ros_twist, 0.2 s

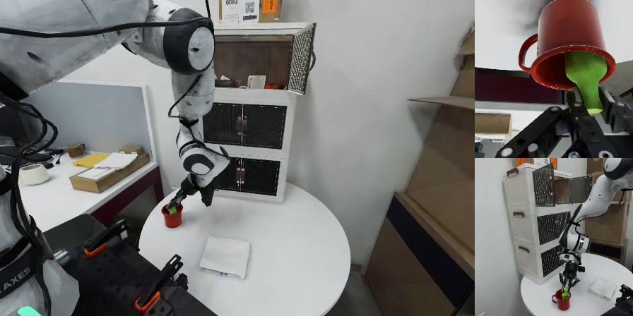R 455 209 114, -33 61 -72, -88 -48 0, 22. Camera 15 -368 625, 80 46 -39, 50 -86 2

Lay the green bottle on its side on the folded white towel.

twist: {linear: {x: 0.000, y: 0.002, z: 0.014}, angular: {x: 0.01, y: -0.02, z: 0.00}}
gripper: {position: 0.000}
